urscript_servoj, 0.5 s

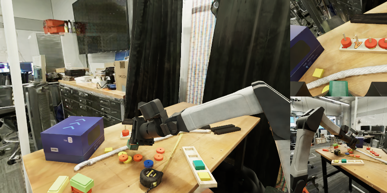R joints 17 108 81 -1 21 34, 533 118 55, 89 -11 -44, -28 -89 -35, 33. Camera 67 476 393, 72 -66 -23, -68 -73 -2
servoj([0.2899, 1.8912, 1.4190, -0.0124, 0.3718, 0.5882])
rq_move(141)

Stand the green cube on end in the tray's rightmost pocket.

servoj([0.1574, 1.7654, 1.4697, -0.3913, 0.1800, 0.8614])
rq_move(186)
